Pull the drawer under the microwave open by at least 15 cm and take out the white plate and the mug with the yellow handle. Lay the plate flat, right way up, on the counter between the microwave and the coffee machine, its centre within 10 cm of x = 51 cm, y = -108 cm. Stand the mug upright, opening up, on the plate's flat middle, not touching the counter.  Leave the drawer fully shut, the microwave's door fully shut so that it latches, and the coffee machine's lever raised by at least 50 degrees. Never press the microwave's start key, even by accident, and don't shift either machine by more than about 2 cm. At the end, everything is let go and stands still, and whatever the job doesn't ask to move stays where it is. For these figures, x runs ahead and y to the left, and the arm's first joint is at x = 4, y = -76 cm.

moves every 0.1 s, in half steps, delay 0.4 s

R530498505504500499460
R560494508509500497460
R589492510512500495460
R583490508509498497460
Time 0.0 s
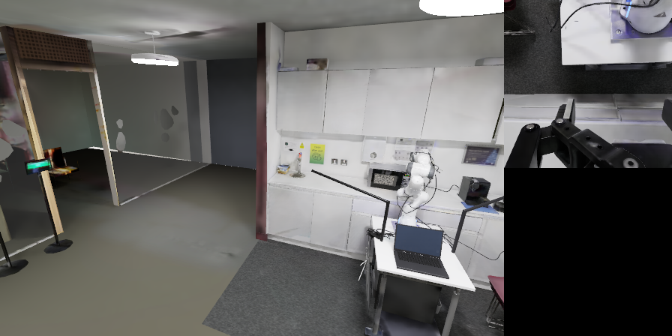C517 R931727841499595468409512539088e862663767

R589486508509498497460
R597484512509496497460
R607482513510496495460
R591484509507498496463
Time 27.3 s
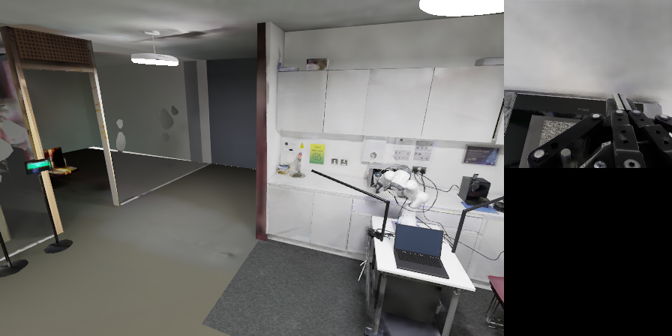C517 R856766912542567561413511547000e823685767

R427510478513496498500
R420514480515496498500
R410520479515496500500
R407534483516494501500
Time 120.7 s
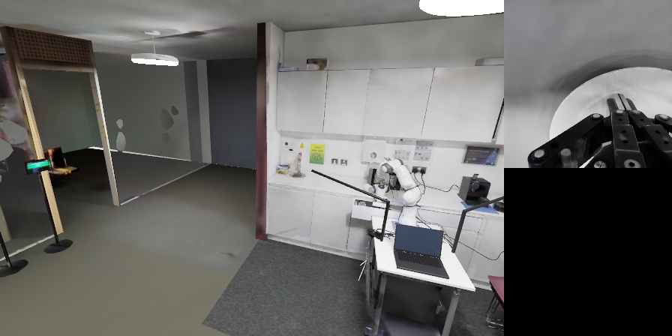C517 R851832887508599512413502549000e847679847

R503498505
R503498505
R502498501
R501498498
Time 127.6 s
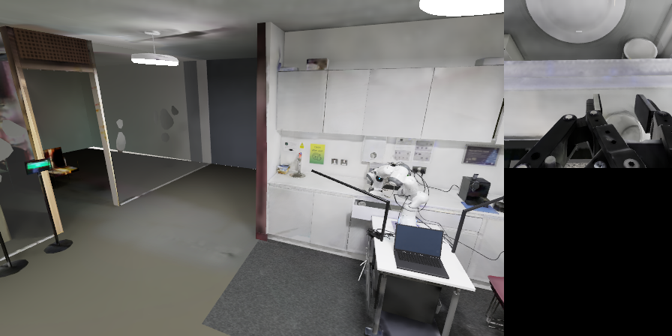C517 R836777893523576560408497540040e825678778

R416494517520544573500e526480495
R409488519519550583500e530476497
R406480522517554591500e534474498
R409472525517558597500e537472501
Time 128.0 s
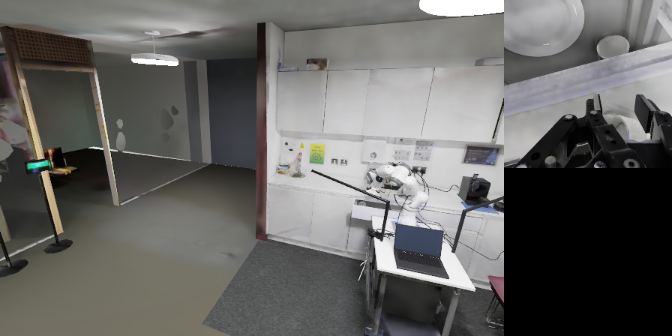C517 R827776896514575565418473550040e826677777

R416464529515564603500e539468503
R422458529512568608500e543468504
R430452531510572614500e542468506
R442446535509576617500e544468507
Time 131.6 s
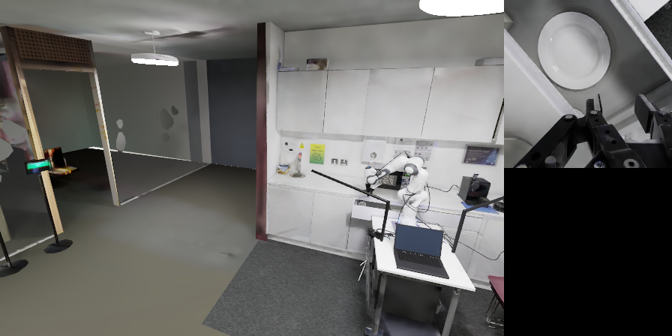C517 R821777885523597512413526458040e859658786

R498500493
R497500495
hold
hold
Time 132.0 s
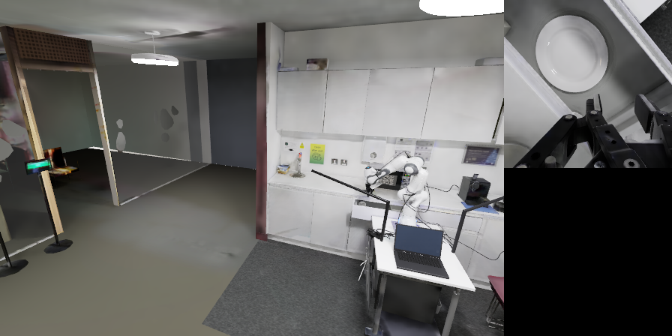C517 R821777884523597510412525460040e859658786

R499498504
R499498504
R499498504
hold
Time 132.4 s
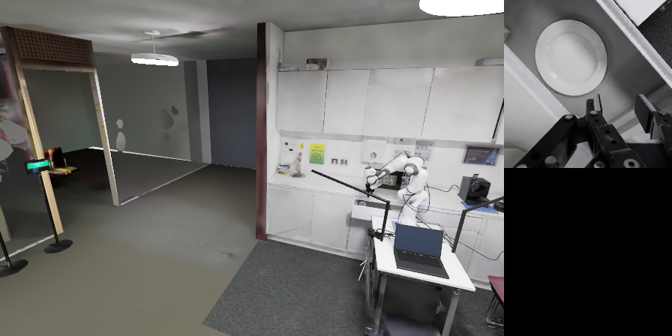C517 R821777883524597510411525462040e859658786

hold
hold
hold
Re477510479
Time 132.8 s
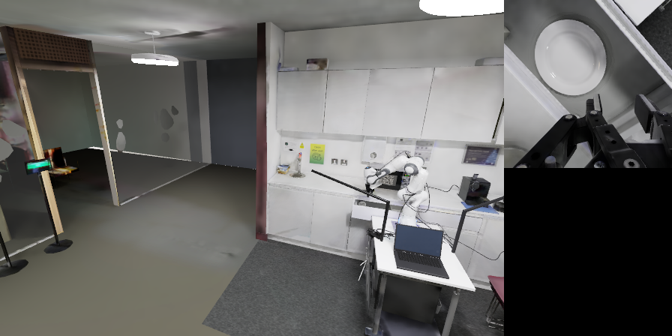C517 R821777883523597509411525462040e859658786

Re455520462
Re435530445
R506494500e425540430
R510492501e421548422
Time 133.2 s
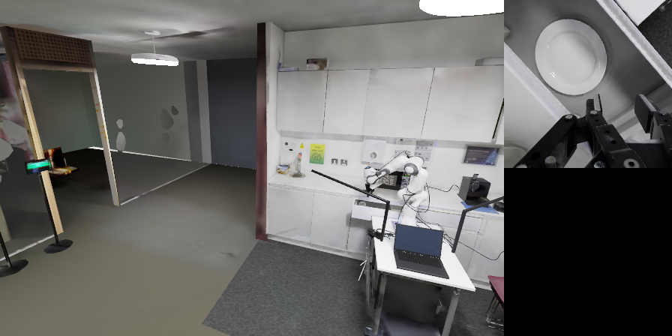C517 R821777883524597510411526461040e858658786

R510492501e419556422
R510494503e417560427
R508498502e421564435
R505500504e425564444
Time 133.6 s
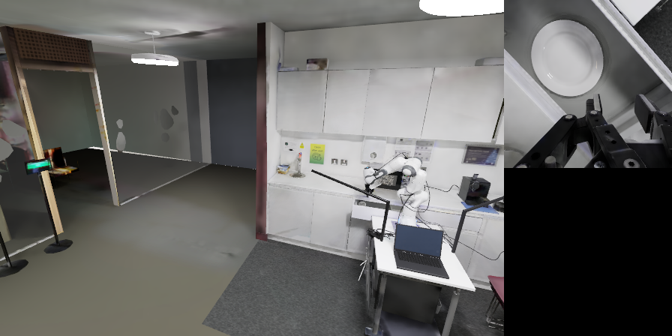C517 R820778883523597508411524462040e852661782

R501500504e428566454
R496500505e433566459
R494498505e436568464
R493498504e439572467
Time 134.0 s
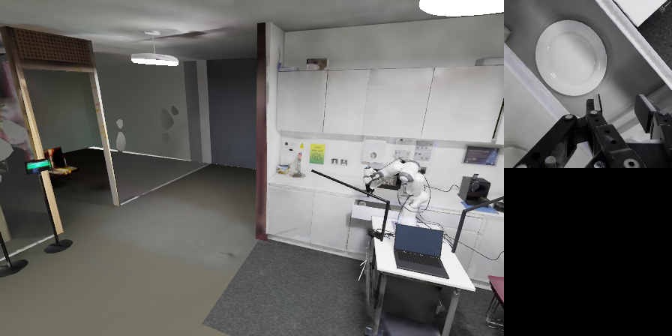C517 R821777883524597510412526461040e840669772

R495498503e443574468
R495500503
hold
hold
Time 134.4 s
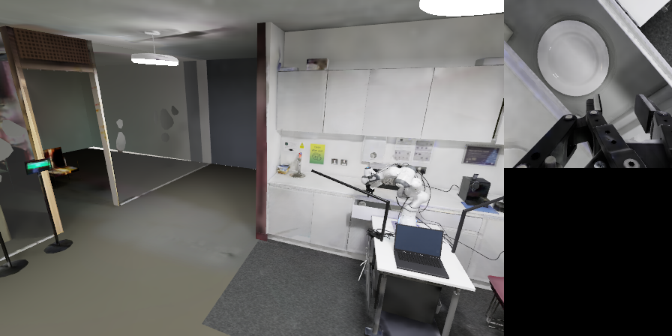C517 R822777883525596510412526461040e831678765

R496500499
R496500499
hold
hold
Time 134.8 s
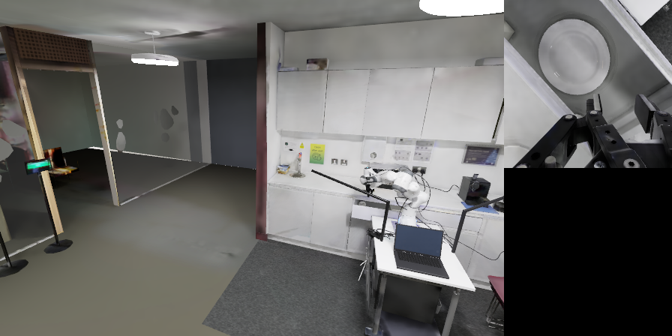C517 R822777883525596511412528461040e824686762

hold
hold
hold
hold
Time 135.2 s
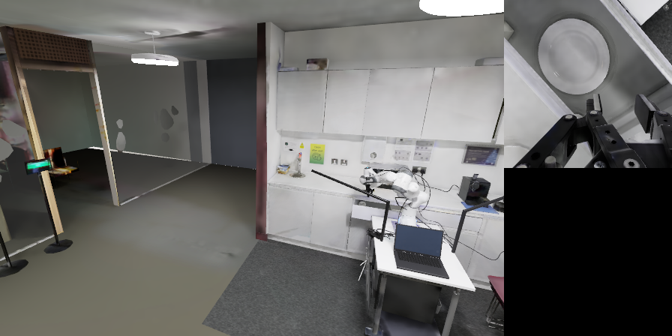C517 R821777883525596511412527462040e824687761

R504530501
R511558503
R519574508
R527592514
R530598517
R529592515
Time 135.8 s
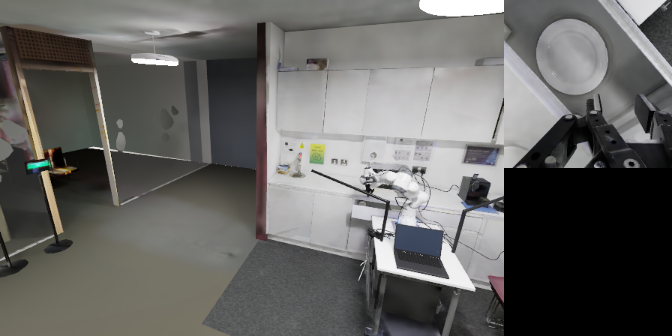C517 R821778883524597509411526461040e823687762

R529592515506498500500
R529590515506498500500
R527586514506498500500
R524562511
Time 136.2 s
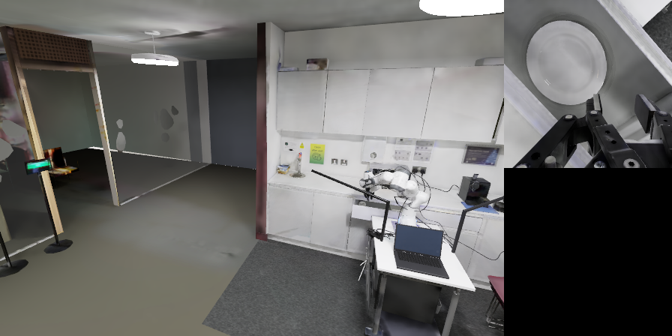C517 R823790884523597507411524461040e820687767

R520552510
R518544510506498500500
R516544509506498500500
R516540509507498498500
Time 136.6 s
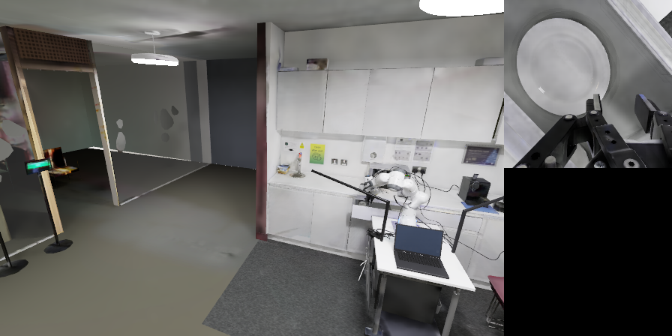C517 R826803885523597507411524462040e817688773

R516534509505498497500
R514528508505498497500
R512526510507498498500
R509524511507498498500
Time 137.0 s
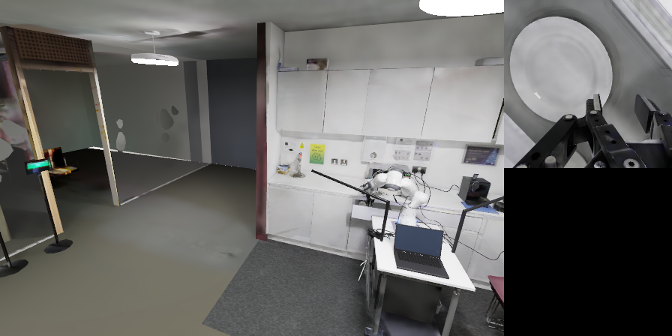C517 R828809886523597507411524462040e815689778

R509524511507498498500
R509520511507498498500
R509514511507498498500
R508508509507496498500
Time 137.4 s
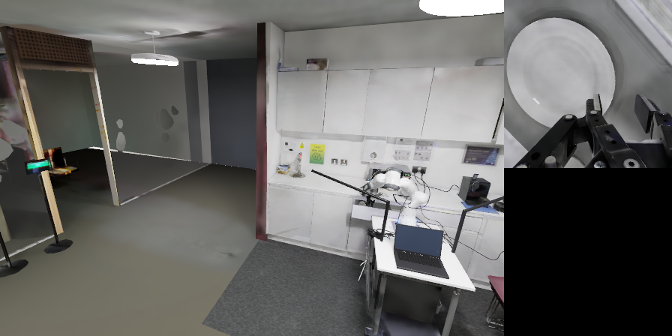C517 R829813886523597507411524462040e813689780

R508506509507496498500
R506504508507498498500
R507504504
R508504502
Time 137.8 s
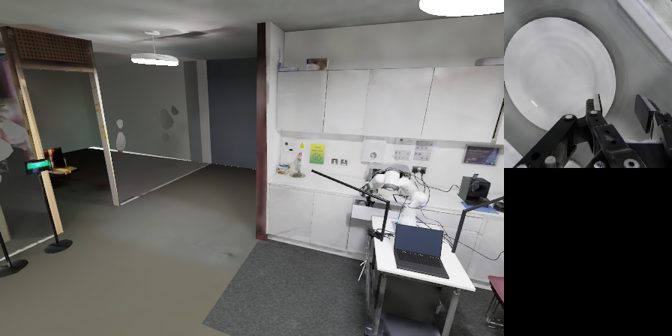C517 R829815886523597507411524462040e812690782

R508502500
R507502498
hold
hold
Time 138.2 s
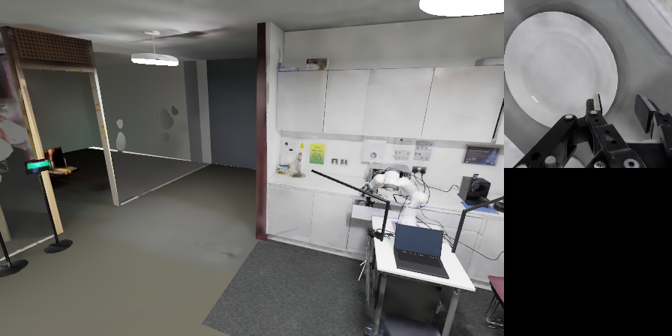C517 R829815887523597509411525461040e812690782

hold
hold
hold
hold
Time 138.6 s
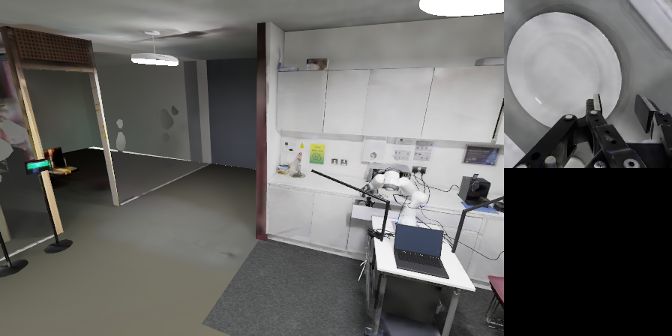C517 R831816887524597510411526462040e812690782

hold
R504518501
R509538505
R513556506
R516562509
R511546512
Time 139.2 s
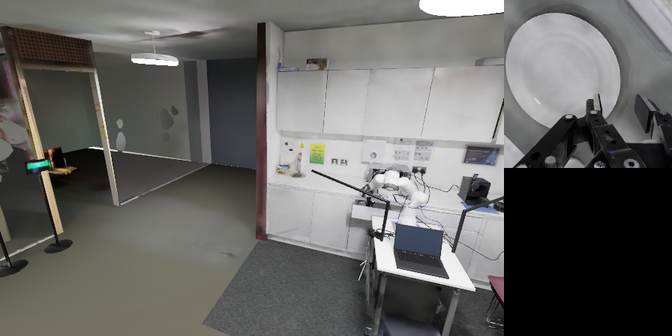C517 R830816887523597510411525462040e812690782

R507540517
R505534518
R506534516
R507532517
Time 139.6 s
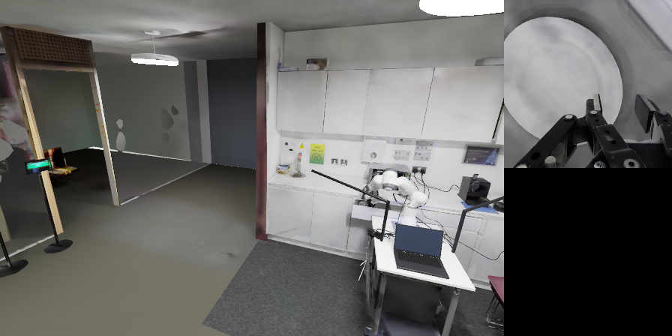C517 R832823886523597510411525463040e810692786

R506524516501496496500
R506522516501496496500
R506522516501496496500
R507524517501496496500
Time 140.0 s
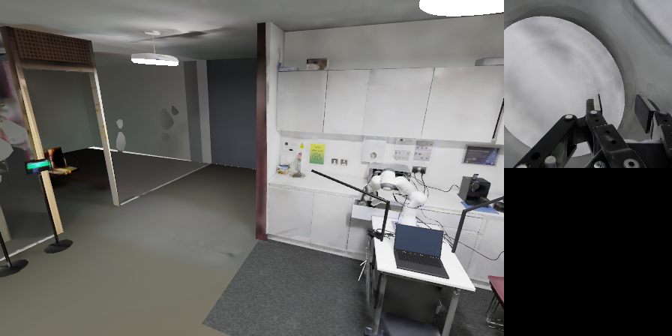C517 R833828886522597509410524463040e809693790

R507520517502496494500
R507520517502496494500
R506518516504496495500
R506516514
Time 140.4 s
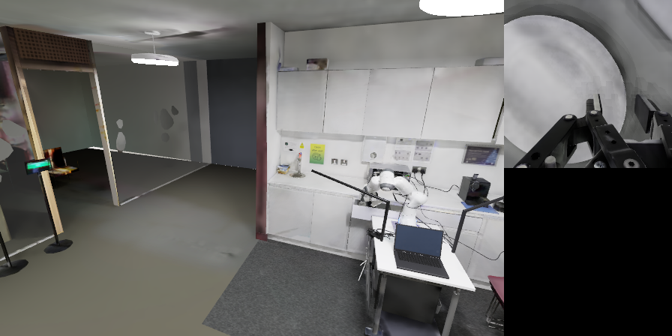C517 R833830887522597509410523463040e808695792

R506512514
R504508514
R504508514
R504506514
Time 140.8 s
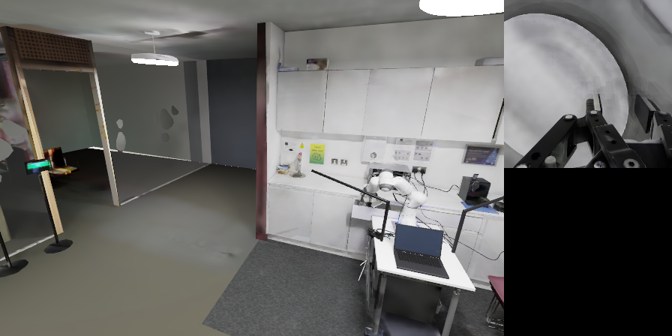C517 R834832887522597509410524463040e807696793

R504506514
R505506512
R503506509
R501504504
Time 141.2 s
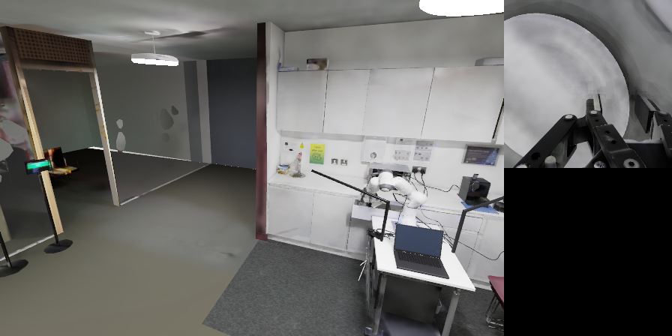C517 R834833887522597510411524462040e806697793

hold
hold
R497500495
R497500495
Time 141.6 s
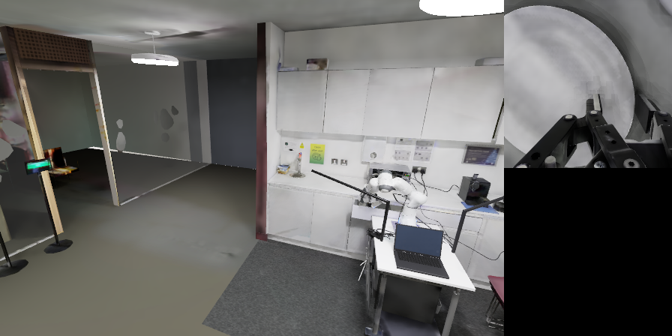C517 R835833889524596511412526462040e805699793

R498500493
R498500493
R498500493
R497498495
R499498496
R499498498
R499498498
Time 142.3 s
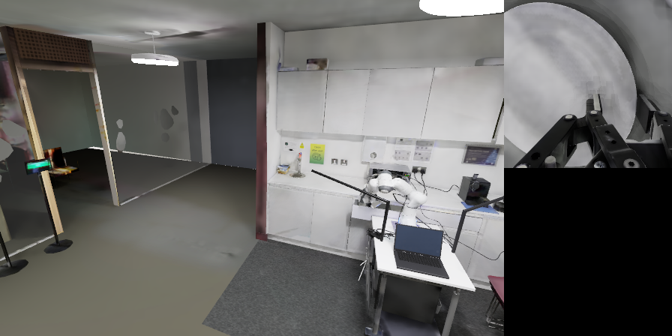C517 R835834889524596511412527461040e805700793

R499498498498502501493
R499498498498502501493
R499498498498502501494
hold
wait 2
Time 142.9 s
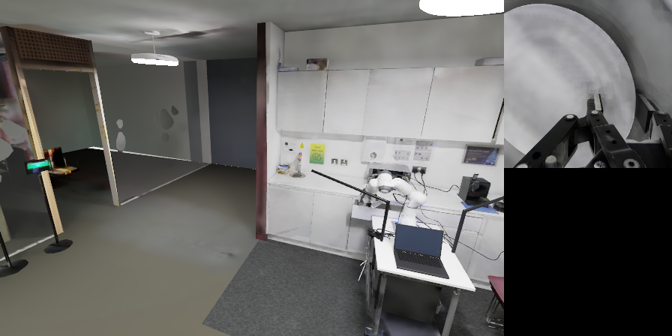C517 R835834889524596511412526461036e805700793

hold
hold
hold
hold
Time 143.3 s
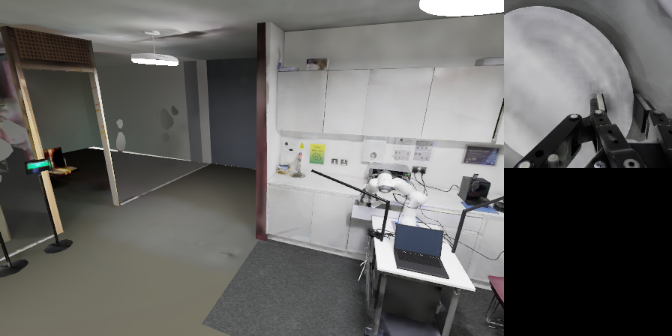C517 R834834889523597510411525462033e805700793

R502498501500500500468
R502498501501498498468
R502500501501498498470
R501502498500500500472
R499502498500500500472
R499502498500500500473
hold
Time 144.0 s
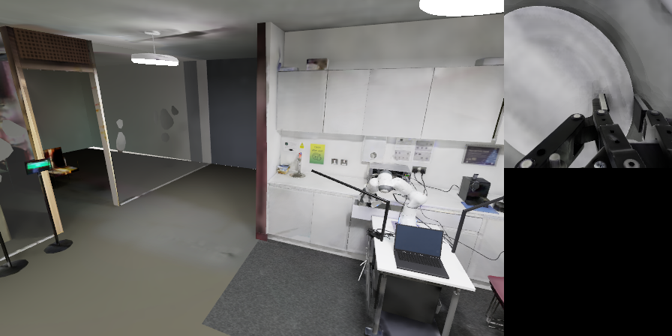C517 R835833889524597510411525462028e805699793

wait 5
R501496498501500496490
R502488499504500493490
R504482499505500489490
R504476501508500488490
R505472504508500486474
R508470507509500484475
R510468507509500484477
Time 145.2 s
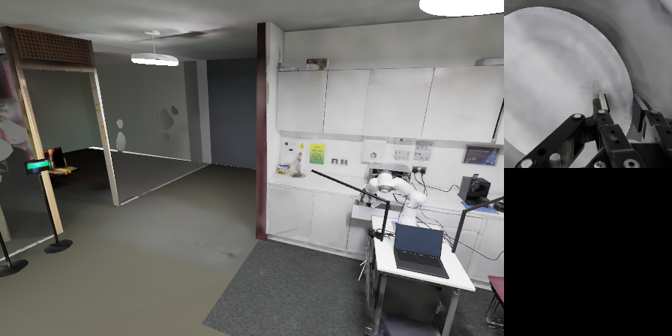C517 R835833889525596510412527462027e805699793

R512468510510500482478
R516466509510500482480
R518466510510502482481
R522462511510502482482
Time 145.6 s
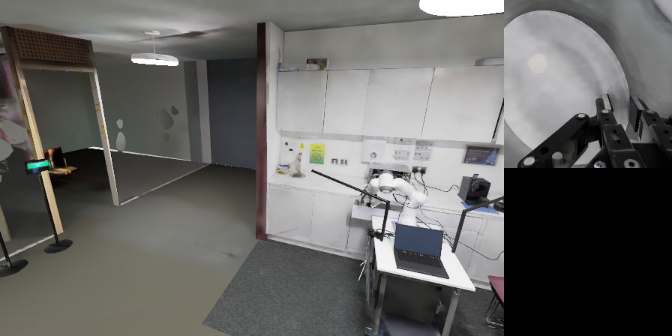C517 R834830888529595512413532462021e806699789

R523458513510502482483
R525456514510502482484
R525454514510502482485
R527448514509502484486
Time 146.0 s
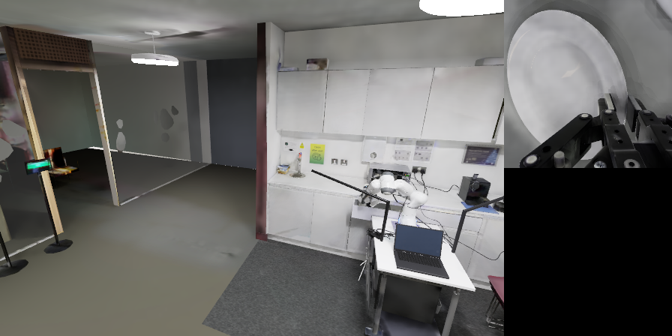C517 R835827888535593514416538462017e806701784

R527444514510502486487
R527434514510502488488
R527428514508502488489
R517426505501498502490
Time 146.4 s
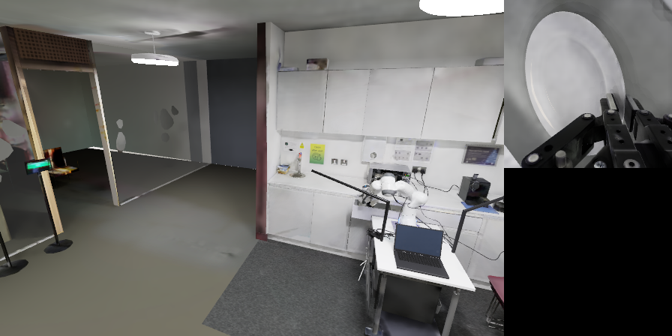C517 R836823889540590516418543463013e806702780

R509424498495496515491
R498424487489490530492
R487426475481488542493
R477428466477486549493
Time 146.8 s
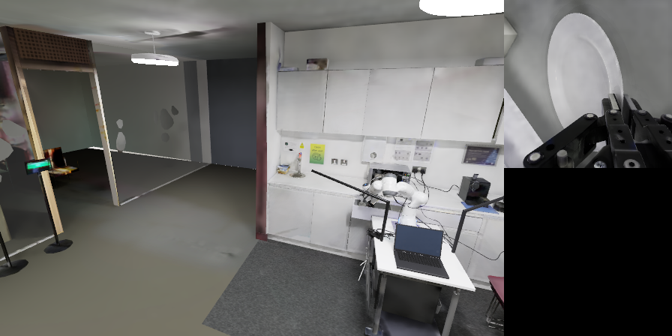C517 R839816890544588518419547464009e807701776

R472430460473486555494
R475422459472478552494
R478412460476472547494
R488394463477464541494
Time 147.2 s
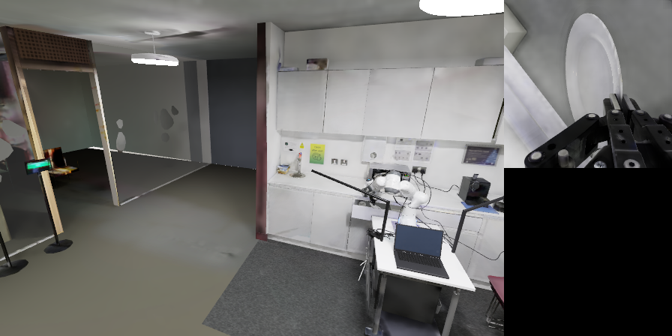C517 R841805890534593515416538460007e813693775

R494378465480458534494
R503366470483456530494
R509358476486456527494
R521350485495468517494
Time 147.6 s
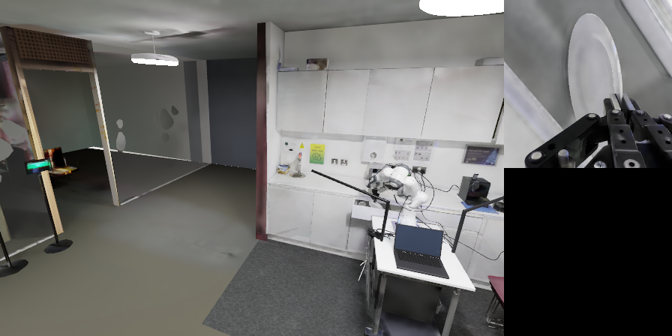C517 R838794884510599503414510449006e825678776

R531344493504480507494
R543336496511488499494
R550332494512490493494
R552328493515492492494
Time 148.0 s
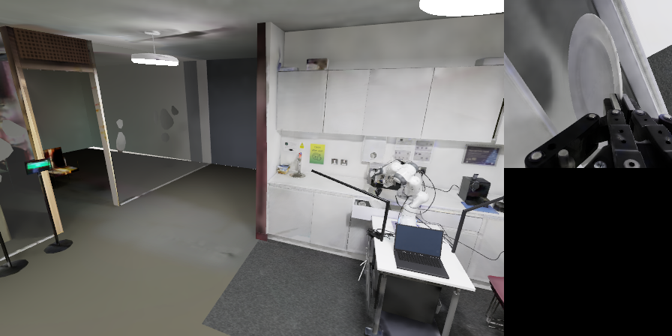C517 R841778878495599491425490435006e835671772

R554328493515492492494
R535370494512494495494
R516412496509494497494
R502448499507494498494
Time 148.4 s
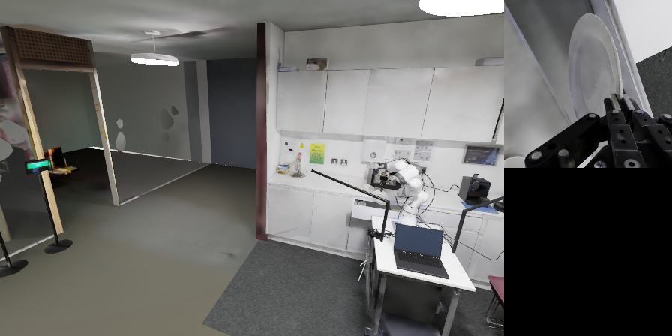C517 R849758878494599491428489432006e837672767

R498466499505494497494
R498468499505494497494
R498468501505494497494
R498470501506494500494
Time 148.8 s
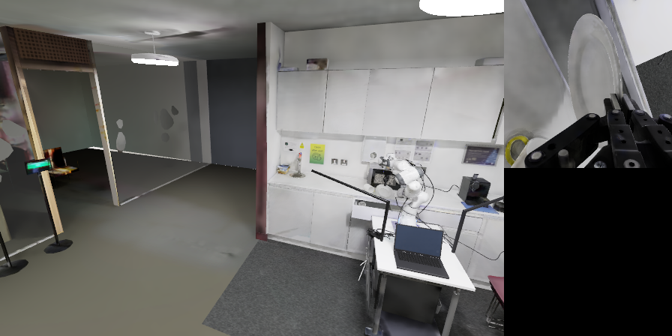C517 R855744877496600494428493431006e837675763

R498478501
R500488500
R500496500
hold
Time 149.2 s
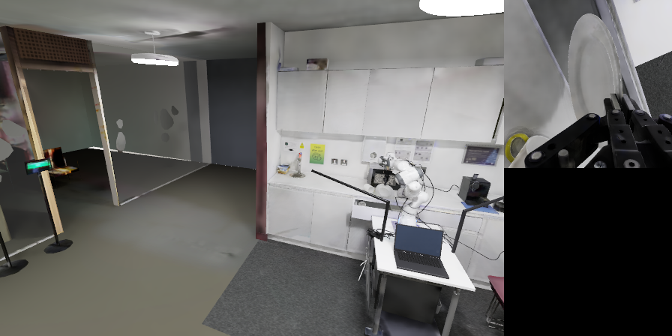C517 R854742877497600495429494430006e837675763

hold
R498504501
R498504501
R498504501
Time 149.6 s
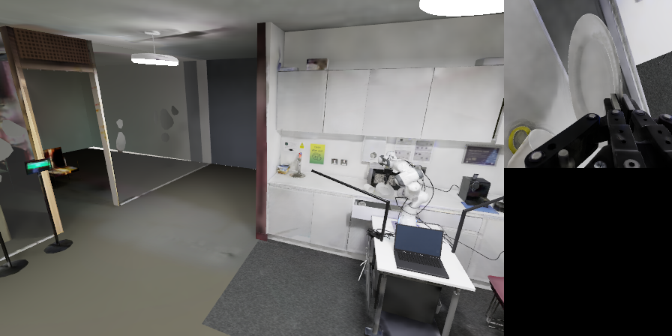C517 R854739877497600497430496428006e836676762

R498504501
R498504501
R498504501
R498504501
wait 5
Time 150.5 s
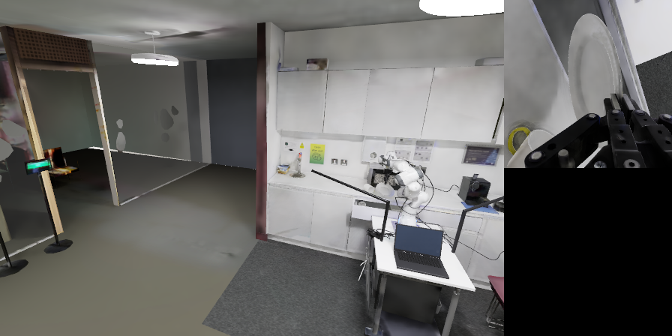C517 R855739877497600497430495429006e836676762

hold
R530500498504506493494
R561502497505512489494
R591502496509516484494
R582502497510514482494
R589502497510514480494
R593502496511514476494
R606502494512516474494
R587500495509512478494
